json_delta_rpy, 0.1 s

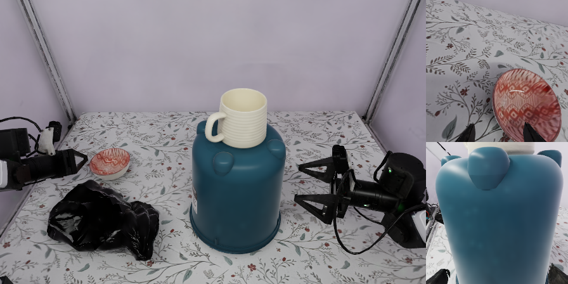R 254 -181 176, 30 95 -4, 95 -30 -2, 94. L 412 405 96, 79 -32 -52, -17 -93 31, 45. Camera -172 4 651, 77 2 -64, 1 -100 -1

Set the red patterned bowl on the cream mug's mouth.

{"left": {"position": {"x": 0.4, "y": 0.5, "z": -1.0}, "rotation": {"roll": -0.2, "pitch": 0.0, "yaw": 0.3}}}
